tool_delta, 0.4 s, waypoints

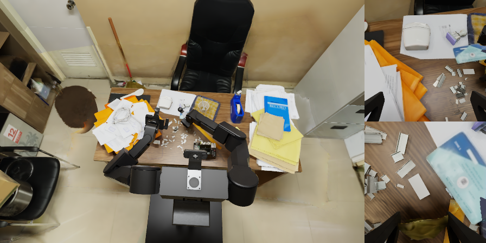R 54 1304 660, -19 96 19, 67 -2 75, 53. L -129 1168 620, 18 64 75, 97 0 -23, 99. Camera 1349, 1 89 46, 100 -2 0

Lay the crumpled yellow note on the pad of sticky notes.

R449554407503505490497 L500500499500500501501
